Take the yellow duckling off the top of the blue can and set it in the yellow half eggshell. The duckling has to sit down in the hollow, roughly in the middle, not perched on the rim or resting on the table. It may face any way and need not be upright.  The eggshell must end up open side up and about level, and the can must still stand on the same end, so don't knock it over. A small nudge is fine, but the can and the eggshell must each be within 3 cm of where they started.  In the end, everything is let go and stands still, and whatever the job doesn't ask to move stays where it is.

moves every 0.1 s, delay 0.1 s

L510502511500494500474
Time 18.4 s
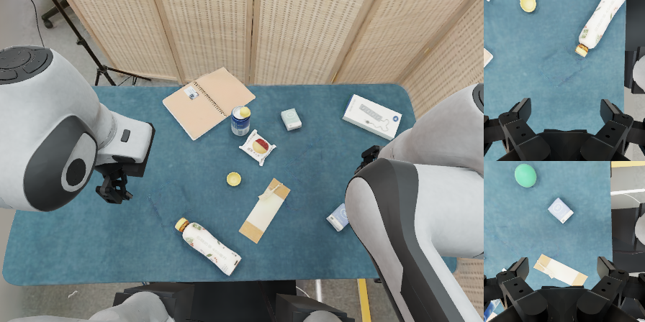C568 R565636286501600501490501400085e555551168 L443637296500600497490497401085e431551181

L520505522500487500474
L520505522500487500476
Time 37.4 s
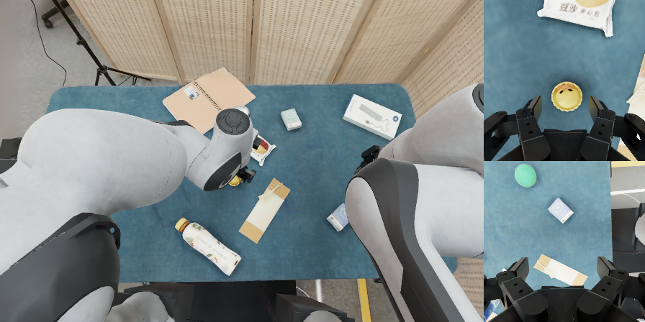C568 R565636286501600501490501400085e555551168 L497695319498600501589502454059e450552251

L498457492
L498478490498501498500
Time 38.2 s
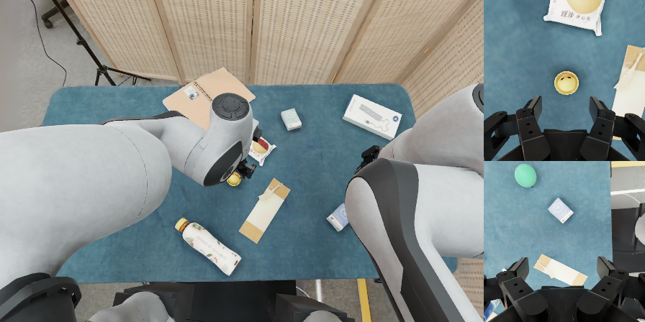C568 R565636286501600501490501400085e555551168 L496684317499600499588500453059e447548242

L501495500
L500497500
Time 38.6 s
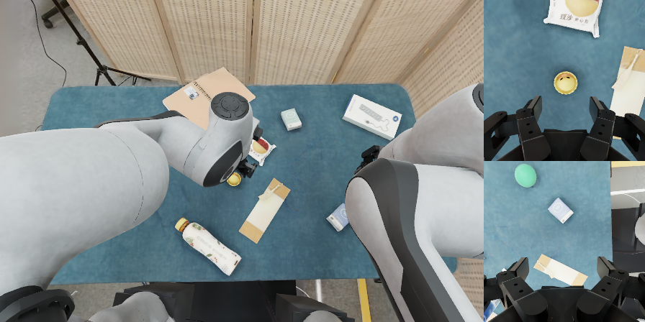C568 R565636286501600501490501400085e555551168 L496682318500600500588500453059e447547240

L500502500
L501502501
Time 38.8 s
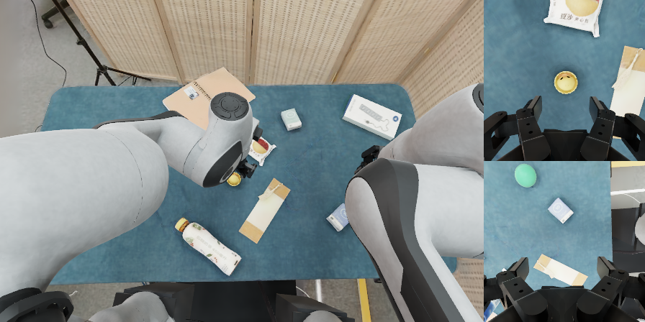C568 R565636286501600501490501400085e555551168 L496682317500600500588500453059e447547240

L501502501
L501502501
L501502501
L501502501
L501502501
L501502501
L501502501
L501502501
L501502501
L501502501
L501502501
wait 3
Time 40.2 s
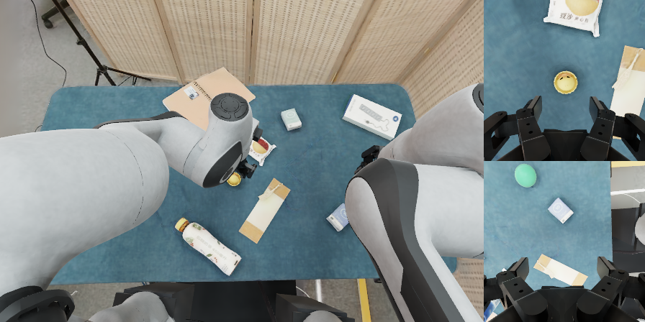C568 R565636286501600501490501400085e555551168 L496683317500600500588500453059e447547240

hold
hold
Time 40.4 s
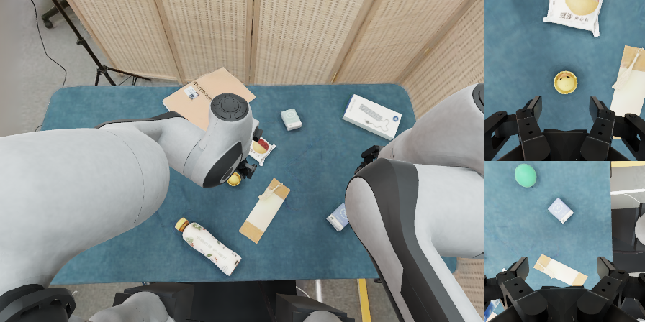C568 R565636286501600501490501400085e555551168 L496683317500600500588500453059e447547240

L500499502
L500499502
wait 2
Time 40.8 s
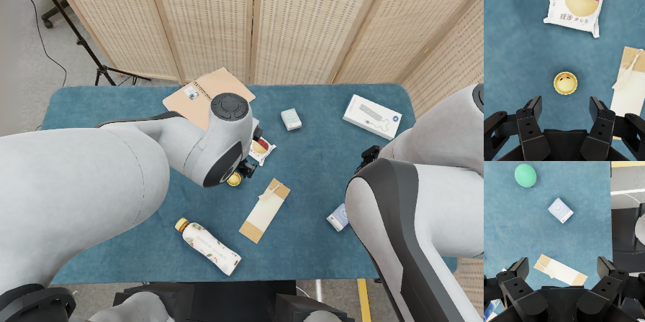C568 R565636286501600501490501400085e555551168 L497683318500600500588500453059e447547240

done
